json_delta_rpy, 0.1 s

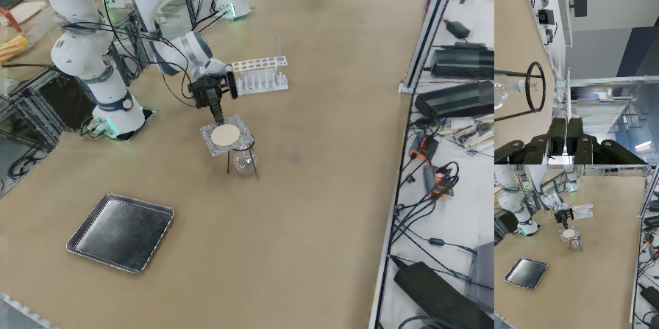R 480 -37 173, 64 -77 -3, -1 -5 100, 2. Camera 883 -588 737, -34 56 -75, 91 41 -11

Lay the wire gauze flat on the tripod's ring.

{"arm": {"position": {"x": 2.9, "y": 2.7, "z": -5.0}, "grip": 0.01}}
